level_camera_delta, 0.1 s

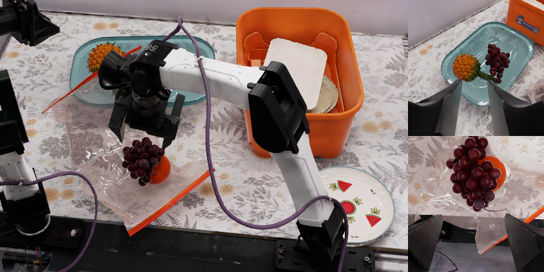R -128 994 885, -7 93 35, 97 14 -17, 87. L -335 855 1101, 73 19 66, 67 -2 -74, 34. Camera 1145, 0 74 67, 100 0 0

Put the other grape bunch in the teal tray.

R493508505501510494501 L500500500500500500499
